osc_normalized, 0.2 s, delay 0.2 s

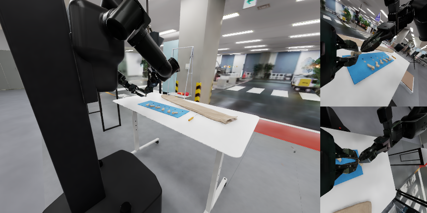R 408 181 106, -2 64 -77, 98 -13 -13, 8. L 410 209 85, 48 -78 -40, -61 4 -79, 15. Camera -281 -703 361, 66 67 -33, 71 -70 0

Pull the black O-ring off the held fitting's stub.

[-0.003, -0.002, -0.004, 0.000, 0.000, 0.000, 0.89, -0.002, -0.004, 0.000, -0.003, 0.001, -0.003, 1.00]
